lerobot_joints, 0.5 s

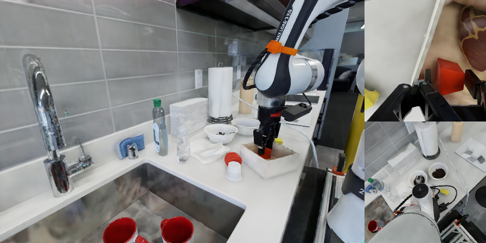R joints -24 -6 -10 -170 -6 164 -18, 270 -175 38, -1 0 -100, 20 98 -1, 46. Camera 97 456 353, 65 -70 -31, -74 -67 -4
{"j1.pos": -24.1, "j2.pos": -6.0, "j3.pos": -10.3, "j4.pos": -169.8, "j5.pos": -6.1, "j6.pos": 164.0, "j7.pos": -18.4, "grip.pos": 55}

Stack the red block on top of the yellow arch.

{"j1.pos": -22.8, "j2.pos": -5.9, "j3.pos": -10.6, "j4.pos": -169.8, "j5.pos": -4.4, "j6.pos": 164.4, "j7.pos": -19.4, "grip.pos": 55}
